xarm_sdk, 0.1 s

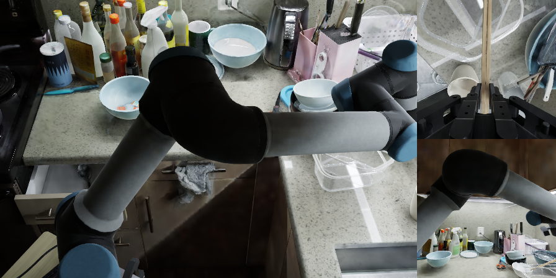R 655 -495 212, 20 -31 -93, 98 6 19, 11. Camera -271 -400 1013, 63 32 -71, 45 -89 0
arm.set_servo_cartesian([654.6, -495.3, 212.5, 168.5, 18.6, 90.0])
arm.set_gripper_position(111)

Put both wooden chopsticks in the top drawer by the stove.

arm.set_servo_cartesian([650.9, -477.8, 261.5, 168.1, 18.9, 90.0])
arm.set_gripper_position(4)
